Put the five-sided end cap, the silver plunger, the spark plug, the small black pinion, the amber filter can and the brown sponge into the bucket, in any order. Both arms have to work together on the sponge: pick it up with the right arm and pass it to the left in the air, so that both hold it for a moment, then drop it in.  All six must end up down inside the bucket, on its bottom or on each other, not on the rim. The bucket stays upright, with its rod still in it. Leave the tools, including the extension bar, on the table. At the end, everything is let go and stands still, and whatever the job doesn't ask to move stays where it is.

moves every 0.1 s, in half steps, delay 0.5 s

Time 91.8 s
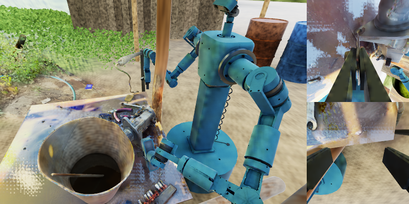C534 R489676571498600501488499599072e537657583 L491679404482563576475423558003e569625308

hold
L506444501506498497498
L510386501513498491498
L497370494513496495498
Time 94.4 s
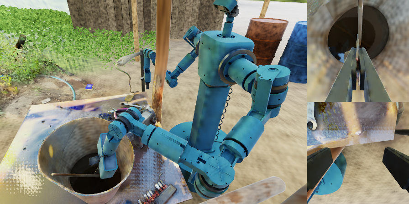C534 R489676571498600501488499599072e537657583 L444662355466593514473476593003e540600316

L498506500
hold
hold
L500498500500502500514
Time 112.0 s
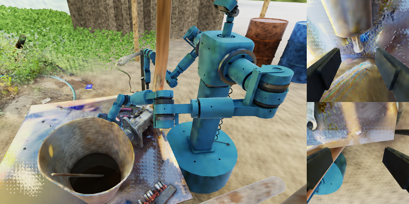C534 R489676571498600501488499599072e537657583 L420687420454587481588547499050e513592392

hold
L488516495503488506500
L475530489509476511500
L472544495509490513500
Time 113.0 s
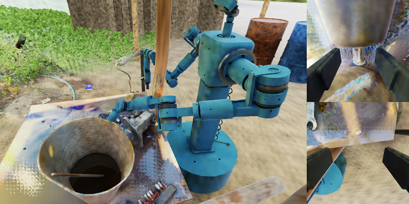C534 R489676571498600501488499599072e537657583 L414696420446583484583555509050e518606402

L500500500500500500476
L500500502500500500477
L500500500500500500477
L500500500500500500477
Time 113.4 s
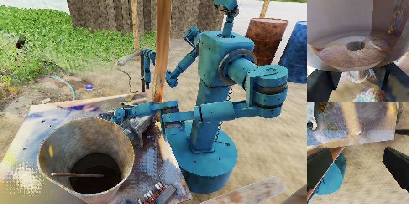C534 R489676571498600501488499599072e537657583 L412701418443581486581558508025e521612404

hold
hold
hold
hold
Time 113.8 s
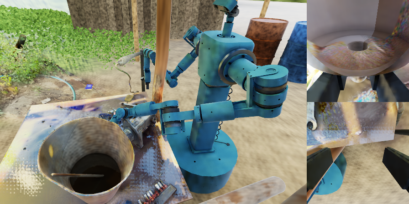C534 R489676571498600501488499599072e537657583 L412700418443581486581558508024e521611404

L493476511498506500490
L488450523498510498490
L481426532498512498490
L476410536498514500490
L476394542500516502490e474422481
L478386540498518502490
L476376534500516502490
L476370534502518502490
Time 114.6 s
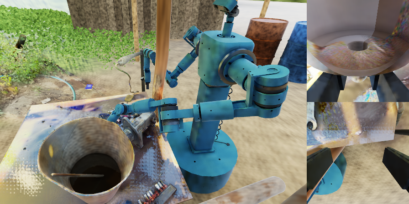C534 R489676571498600501488499599072e537657583 L410692422444582488582557500024e518604403

L480370520502516504490
L481370506501514506490
L482390480502510504490
L482408462e496462463
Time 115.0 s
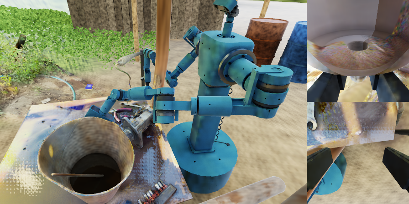C534 R489676571498600501488499599072e537657583 L405668432442582495581557488024e514588399

L485424428502496498490e498474458
L488436404503492494490
L488450382501488494490
L491462376501486494490
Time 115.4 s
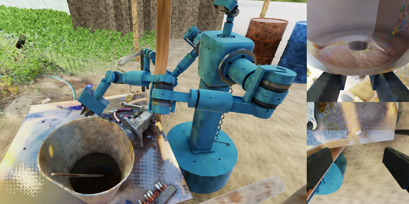C534 R489676571498600501488499599072e537657583 L401642433440580502578559479024e511574392

L495478369499488492490
L497486369497488492490
L502506378491494493490
L505524390485498492490e499524472
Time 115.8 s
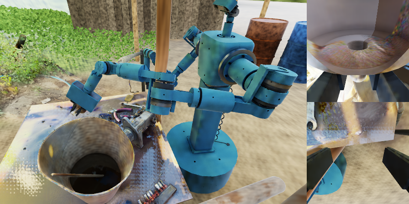C534 R489676571498600501488499599072e537657583 L399628414442582500581557483024e511567383

L509548414479508490490e498540496
L510570443475518489490
L510592459467526489490
L513608471463532486490
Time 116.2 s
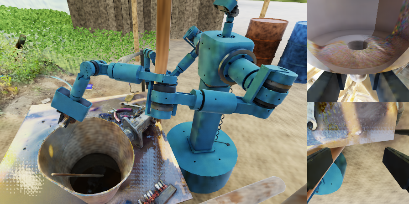C534 R489676571498600501488499599072e537657583 L398625386447585493585551485024e511567376

L518616482465534484490
L519618488465534484490
L521610492467534487490
L521602496471530487490
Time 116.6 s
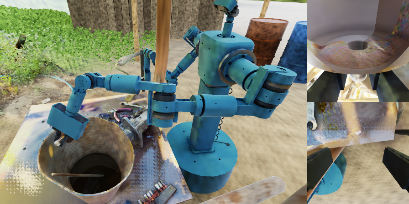C534 R489676571498600501488499599072e537657583 L400639370452586481585539464024e511576375

L517576494479522490490e510556521
L514554499487516493490
L506526499494508495490
L502506500
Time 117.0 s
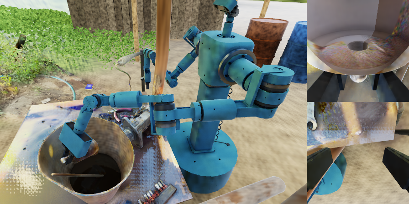C534 R489676571498600501488499599072e537657583 L404664369455584470573516434024e512589379

L500500500500500500490
L500500500
L500498498
L500490500
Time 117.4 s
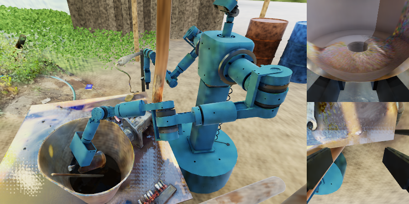C534 R489676571498600501488499599072e537657583 L406675368456583467565504424024e513596381

hold
Le501504512
Le500506516
Le499500514
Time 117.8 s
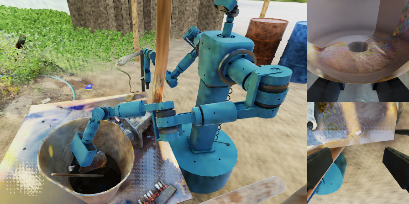C534 R489676571498600501488499599072e537657583 L406675367456584467565505424024e513596380

Le499498514
Le499498514
Le499498514
Le499498514
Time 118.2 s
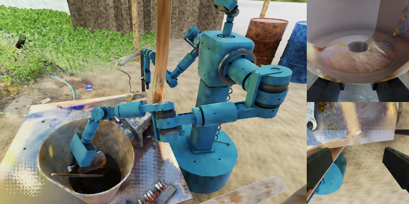C534 R489676571498600501488499599072e537657583 L407674366456583467565505424024e513596378

Le499498514
Le499496514
Le499496514
Le499496514
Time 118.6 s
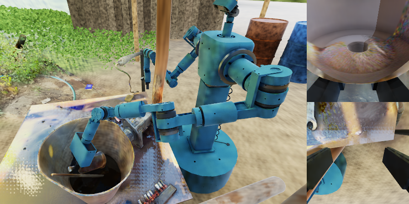C534 R489676571498600501488499599072e537657583 L406674367456583467565504424024e513596379

Le499496514
Le499496514
L500500498498500500514e502506518
L500502500498500500512e502506518
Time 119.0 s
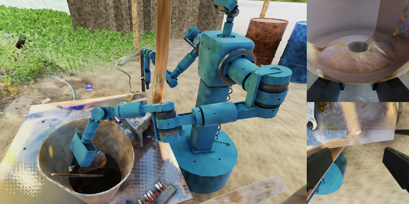C534 R489676571498600501488499599072e537657583 L406674367456583467565505424024e513597379

L502504504502500498508
hold
hold
hold
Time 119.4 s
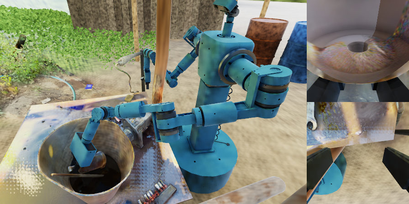C534 R489676571498600501488499599072e537657583 L406674366455583466565504424027e513597379

R485506507499514510460 L506482519504500498500
R469510511498526520460 L512464535509498495500e490454463
R466512515496526522471e528510537 L517438552515498495500e490438461
R466512519496526524486e534512542 L521422569516498498500
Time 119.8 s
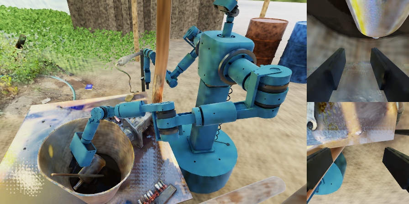C534 R489676571498600501488499599072e537657584 L406674366456583467565504424036e513596380

R465512525495524526494 L528416577518502498524
R466512523495520528500 L532412580520502500524
R466510523495518532500 L536410580520504502512
R468510521493514533500 L540412580520506502500
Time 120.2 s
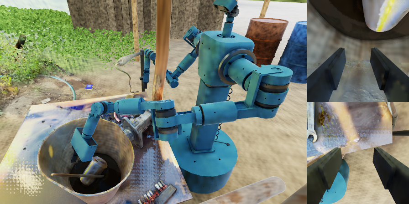C534 R483678573486599500504501600036e541659586 L409667375459587472566507425036e512589374

R473512511495508532500 L544418583520508502500
R477512506499502532500 L546420585520510504500
R487514493501492528500 L553432588520512502500
R492518481503486526500 L559442590520514500500
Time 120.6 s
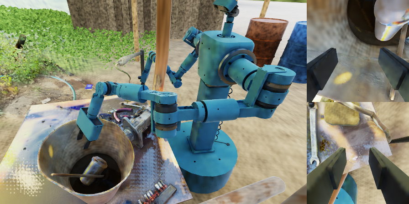C534 R474680577463593499518508598032e552663592 L417648393458590485565518426060e512575364

R491524473504480524500 L567456595518518498500e503498486
R493530467504474519500 L570466598516520498500e501506494
R485536466505474513500 L574476598517522496500
R479540470505476509500e512480564 L579482597517524494500
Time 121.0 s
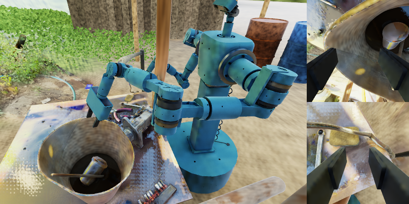C534 R468681578441581498517515597032e569667595 L428631412455589502559531426060e514567357

R478532480503484506500e495476568 L581486597517524494500
R483528494506488503500 L583492597515524493500
R490514497502494500500 L583498597515524493500
L583500597515524493500
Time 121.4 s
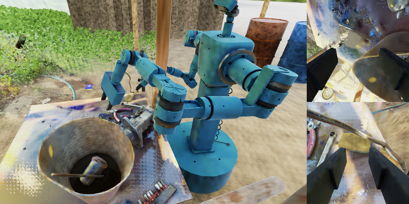C534 R465686571430570488497513599032e581667600 L443621433458588520549541423060e515565354

Re493488527 L573510590513520491500
Re493486531 L564518583511516489500e490536539
L542526563507510491500e490536537
L525532547503504490500
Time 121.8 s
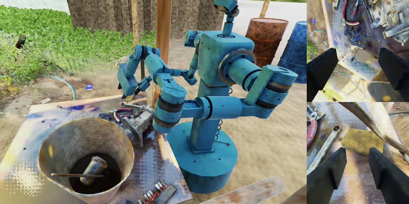C534 R461693568429569483487511599031e581664608 L461618454466586539536550421060e514567356

L510520523501500492500
L501508508
L500506502
L500506502
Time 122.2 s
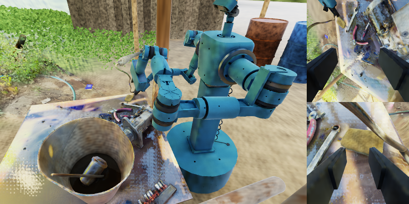C534 R461692568429569483487511599031e580663611 L475620471476583550529555422060e513572362

L500504502
hold
hold
hold
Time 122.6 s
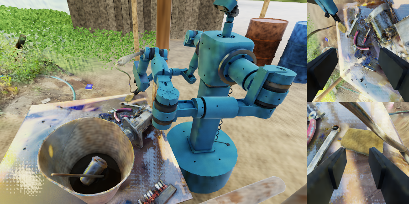C534 R461692568429569483487511599031e580663611 L477622474478584550530554422060e512574365

hold
R483514488500492502500
R468526479498484504500
R471532489506482503500
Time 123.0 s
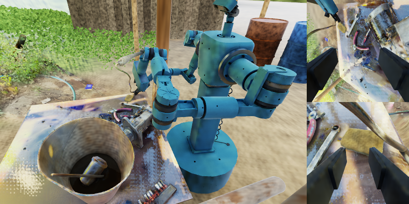C534 R461692568429569483487511599031e579662612 L476622474479584550531554422060e512574365

R477532494514480501500e461470546
R484530494516480502500e458462558
R492526503518478502500
R498514502510488501500
R498502502
R522502502500496496500e499482528
